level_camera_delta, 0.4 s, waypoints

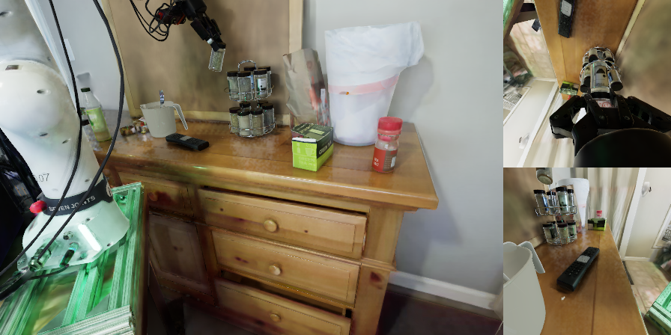R -113 35 950, 48 87 -14, 29 0 96, 44. Camera 348, -4 46 88, 100 8 0

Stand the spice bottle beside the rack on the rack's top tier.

R526527536487498460459
